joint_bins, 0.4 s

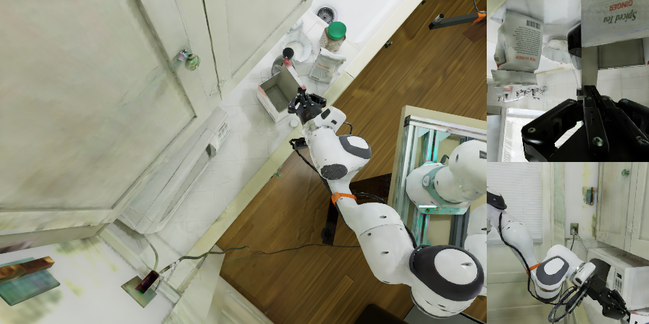R joints 72 69 -63 -148 33 186 65, 499 -212 192, 32 -80 -50, 92 38 -1, 0. Camera 612 209 1201, 3 -14 -99, -98 -21 1

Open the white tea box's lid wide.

150 130 119 123 131 113 131 0
